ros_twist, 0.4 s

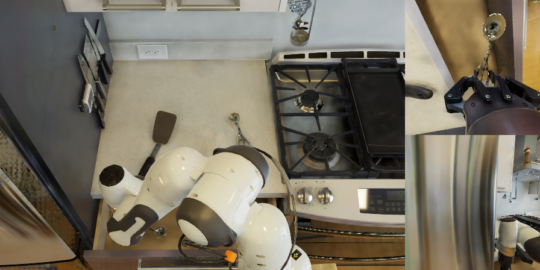R 290 381 -36, 1 -1 -100, -95 33 -1, 41. Camera -224 158 1245, 56 -2 -83, -4 -100 0

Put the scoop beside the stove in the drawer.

twist: {linear: {x: 0.007, y: 0.000, z: -0.159}, angular: {x: 0.00, y: 0.01, z: -0.35}}
gripper: {position: 0.001}
